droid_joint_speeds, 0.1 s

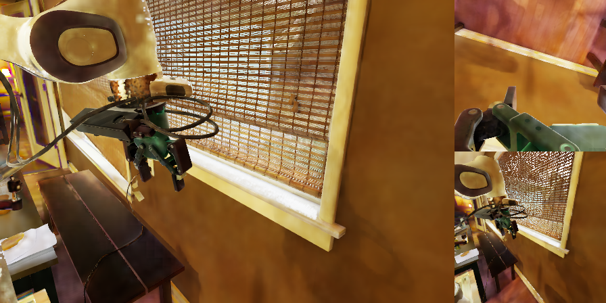R joints 0 -56 -4 -159 -4 113 -14, 307 -28 405, 18 0 -98, -24 97 -5, 83. Camera 55 -464 636, 67 68 -31, 72 -70 2

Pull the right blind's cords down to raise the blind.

[0.02, 0.23, -0.03, 0.43, 0.05, 0.29, 0.11, 0.00]
